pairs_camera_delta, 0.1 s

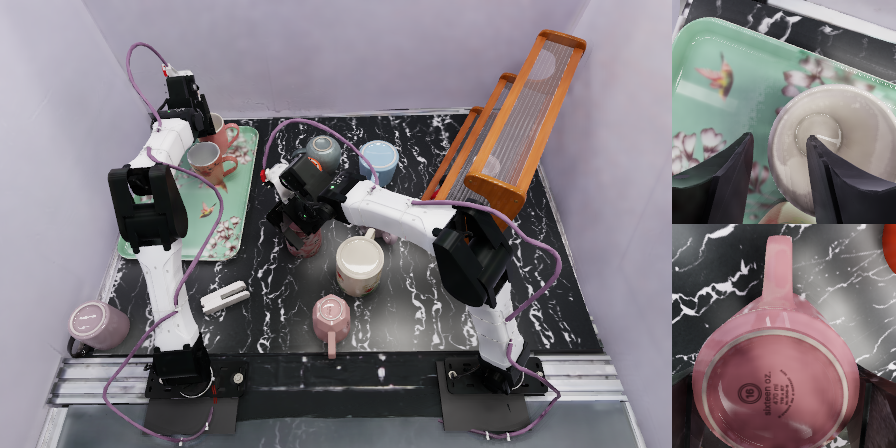R -78 5 888, -46 14 88, 58 -70 41, 86. L -373 -253 1024, -31 -31 90, 93 -27 23, 39. Camera 852, -1 -51 -86

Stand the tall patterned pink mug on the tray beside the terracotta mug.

R: position x=-4 y=-7 z=-6 rotation rx=+0.7 ry=-0.7 rz=+0.4 grip=-41 | L: position x=+13 y=-18 z=-53 rotation rx=-0.5 ry=+4.9 rz=-2.0 grip=+1
